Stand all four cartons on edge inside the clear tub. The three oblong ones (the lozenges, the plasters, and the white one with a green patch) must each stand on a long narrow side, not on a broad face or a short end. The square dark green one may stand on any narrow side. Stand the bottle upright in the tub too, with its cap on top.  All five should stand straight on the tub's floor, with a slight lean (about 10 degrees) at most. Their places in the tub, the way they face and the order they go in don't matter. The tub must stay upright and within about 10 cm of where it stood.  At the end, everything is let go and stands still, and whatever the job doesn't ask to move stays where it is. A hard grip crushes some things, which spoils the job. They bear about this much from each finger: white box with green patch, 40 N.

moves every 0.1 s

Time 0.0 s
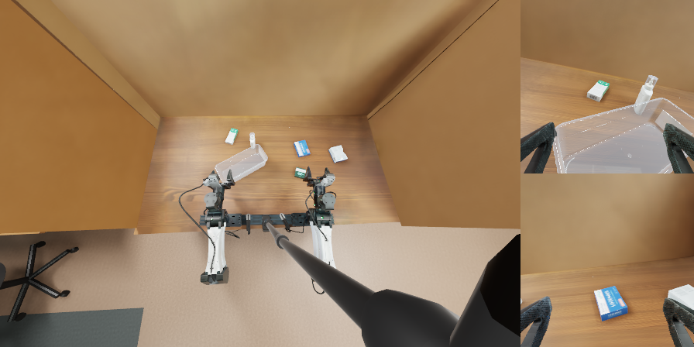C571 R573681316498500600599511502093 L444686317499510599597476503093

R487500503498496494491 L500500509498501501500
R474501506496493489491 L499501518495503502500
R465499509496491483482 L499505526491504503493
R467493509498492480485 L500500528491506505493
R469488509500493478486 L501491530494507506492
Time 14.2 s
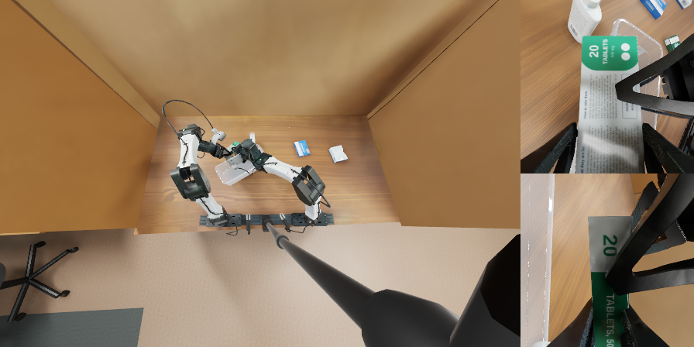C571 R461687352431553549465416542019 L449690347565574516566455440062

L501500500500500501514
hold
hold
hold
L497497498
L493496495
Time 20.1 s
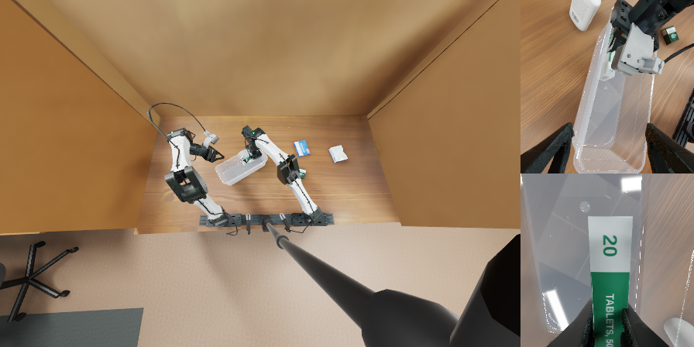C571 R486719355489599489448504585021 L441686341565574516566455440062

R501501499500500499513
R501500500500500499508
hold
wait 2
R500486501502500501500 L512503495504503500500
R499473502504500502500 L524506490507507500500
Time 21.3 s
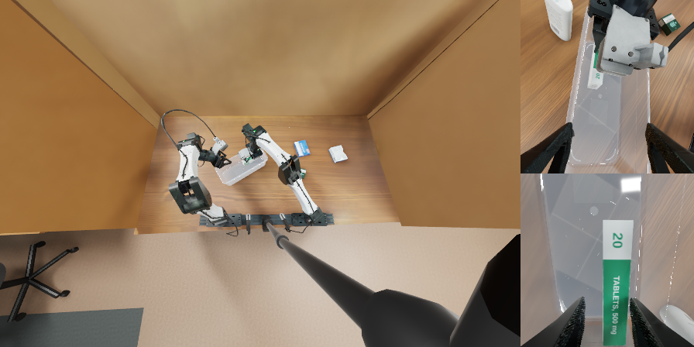C571 R487711354488599490448502585041 L452689336564573522559471425062

R518441499503505505513 L525490486517510505500
R530456494498508504529 L524489486517509505500
R534467495497510505524 L524490486517509506500
R538471490498511507531 L524492485516510506500
R536471489501511510520 L524493485516510506500
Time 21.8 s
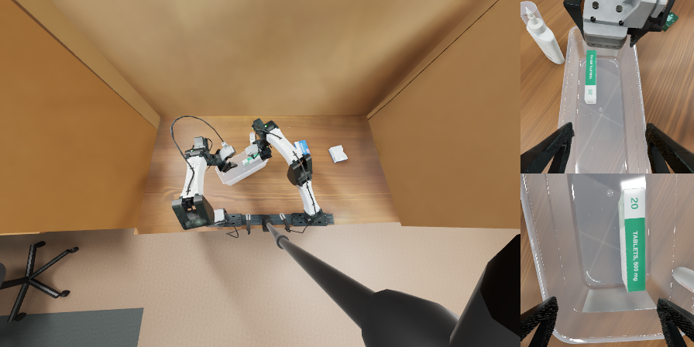C571 R501703352485598486458506590087 L461686332563571531551493414062

R537473485501510510510 L523495485516509507500
R537477485501510510500 L524496484516509507500
R536482486501510510500 L524496484515509507500
R536487485500510510500 L523497485515508507500
R536489485500510510500 L522498485514508506500
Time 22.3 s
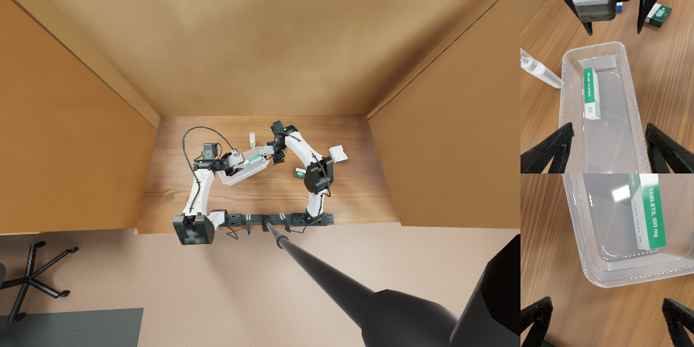C571 R519701346474596487471505596092 L471685328563567539539517409062

R535490485501510511500 L522499485514507506500
R535491486502510511500 L522499485514507506500
R534493486502509510500 L522499485514507507500
R534495486502508510500 L521499486514506507500
R533497486503507510500 L521500487515506507500
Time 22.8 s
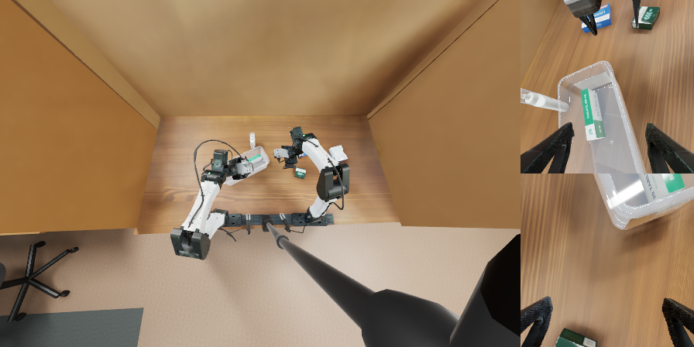C571 R536704341463592490489506599092 L481683323564562545525538411062

R533498487503507510500 L520501487515506506500
R532498487504507510500 L519501487514505506500
R532498488504506510500 L519501488514505507500
R532499487504506509500 L519501489515505507500
R532500489505506509500 L518501490516505507500
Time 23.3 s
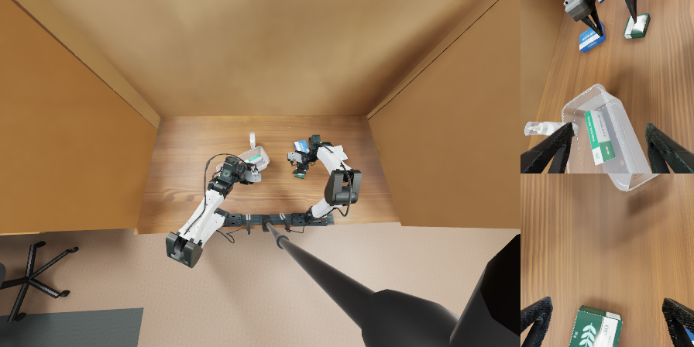C571 R553709335453588494504509600092 L492683318566557549512556418062

R532500489505506509500 L518502491516505507500
R532501489505505509500 L518502493517505507500
R531501490506505509500 L518503494517505507500
R518498493507502506500 L509503496512502506500
R514500494506501506500 L507504500510501505500
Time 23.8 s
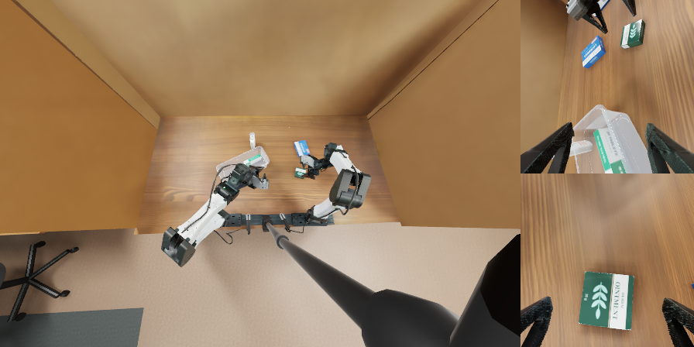C571 R568713330445583501516510598092 L501684315568551552501571429062

R513501494505501505500 L508504502510501504500
R516503494504503505500 L510506502509502505500
R511504495503502504500 L506509500507502505500
R506507495503501504500 L502506500505501504500
R503509496502500504500 L499504499503500503500
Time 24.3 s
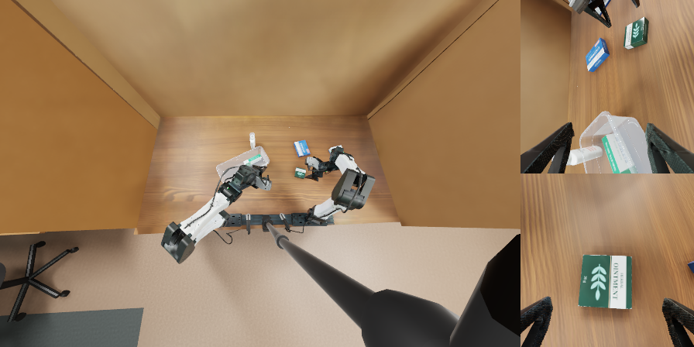C571 R574715329441581506521508597092 L504685315568549554497576435062

R502509496502501504500 L499502499502500502500
R502508497502501504500 L499501498
R501507496502501503500 L500501498
R501507497502501503500 L500501498
R501507496501501503500
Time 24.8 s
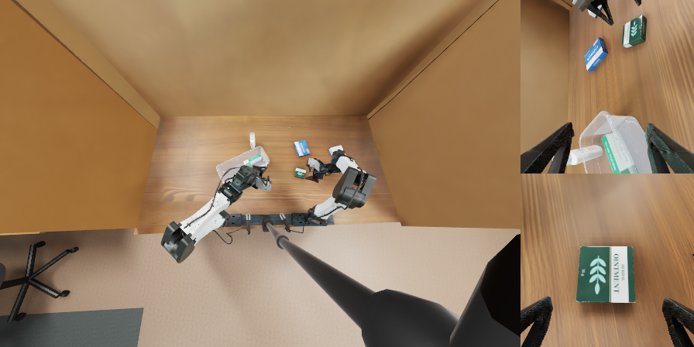C571 R576718328440579508524509597092 L504686315568550554495577436062

R500505497501500503500
R499503498 L499498500
R498501498502499502500 L500498500
R498500499503499501500
R498499499503499501500
